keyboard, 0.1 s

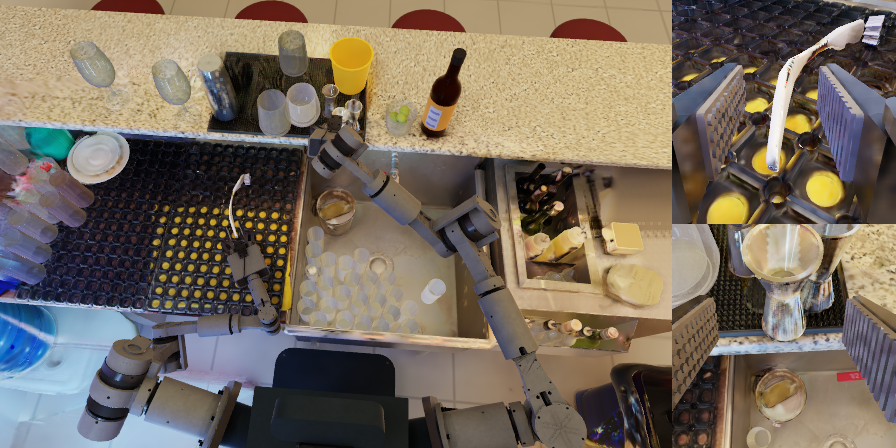R 11 866 630, 9 67 74, 99 0 -13, 60. L -307 1180 484, -42 29 86, 90 -1 44, 35. Camera 1602, 1 92 39, 100 -1 0

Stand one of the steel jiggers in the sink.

R> d1 f6 w8 z2
